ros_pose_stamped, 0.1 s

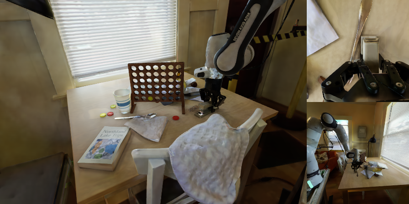R 478 53 12, 0 0 -100, -98 20 0, 36. Camera 167 734 441, 64 -61 -47, -71 -70 -6
pose: {position: {x: 0.4780, y: 0.0530, z: 0.0119}, orientation: {x: -0.632, y: 0.775, z: 0.000, w: 0.000}}
gripper: {position: 0.0357}

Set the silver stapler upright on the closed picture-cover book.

pose: {position: {x: 0.4762, y: 0.0560, z: 0.0100}, orientation: {x: -0.631, y: 0.776, z: 0.004, w: 0.000}}
gripper: {position: 0.0000}
